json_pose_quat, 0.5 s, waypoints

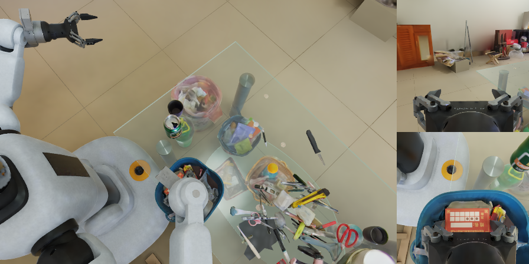R 281 -194 74, -3 22 -98, 98 19 1, 88. L 418 442 181, 89 -37 -26, -39 -92 0, 102. Camera 291 -295 1016, 18 22 -96, 77 -63 0
{"right": {"position": [0.281, -0.194, 0.074], "rotation": [0.083, -0.634, -0.766, -0.074], "gripper": 0.088}, "left": {"position": [0.418, 0.442, 0.181], "rotation": [0.119, 0.778, -0.157, 0.596], "gripper": 0.102}}

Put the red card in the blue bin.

{"right": {"position": [0.279, -0.194, 0.068], "rotation": [0.088, -0.633, -0.766, -0.070], "gripper": 0.100}}
